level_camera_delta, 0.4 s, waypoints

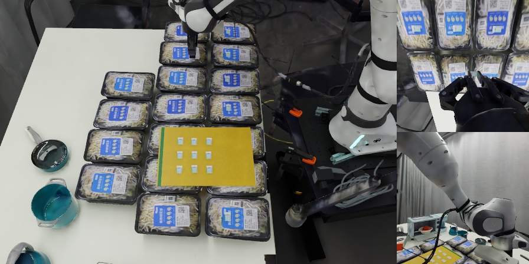R -19 904 930, 0 100 2, -4 2 -100, 24. Camera 1036, 0 84 55, 100 0 0

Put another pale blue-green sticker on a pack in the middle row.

R454518641498499500476
